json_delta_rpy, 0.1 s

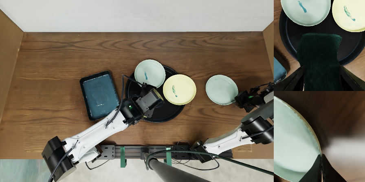R 271 -510 26, 24 21 -95, -75 -59 -31, 3. L 222 0 178, 39 -20 -90, -39 -92 4, 51. Camera 36 35 922, 31 0 -95, 0 -100 0

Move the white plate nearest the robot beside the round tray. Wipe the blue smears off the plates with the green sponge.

{"right": {"grip": 0.00}, "left": {"grip": 0.11}}
